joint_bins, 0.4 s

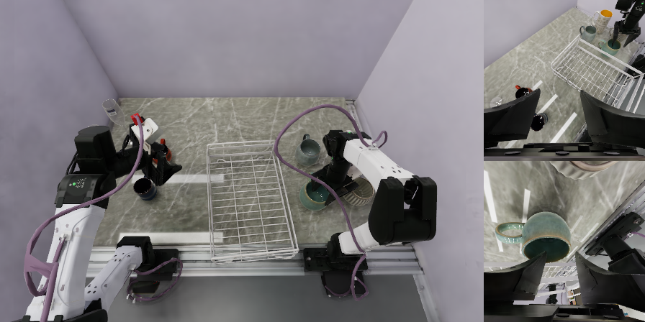R joints 2 87 58 -71 7 66, 196 -283 96, -16 -12 -98, -88 -44 20, 60. L joints 0 47 56 -41 43 22, 233 200 293, 62 -68 -39, -74 -67 1, 87. Camera -119 10 854, 51 -2 -86, -1 -100 1

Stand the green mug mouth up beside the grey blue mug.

133 88 159 94 130 133 255 128 128 128 128 128 128 255
